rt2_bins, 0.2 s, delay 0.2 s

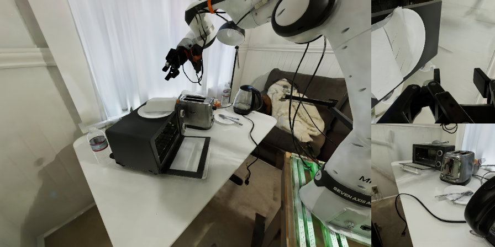R 687 -42 375, 1 86 -50, -22 49 84, 50. Camera 261 462 502, 46 -73 -52, -84 -54 1

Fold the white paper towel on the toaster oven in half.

0 127 128 129 126 127 128 110
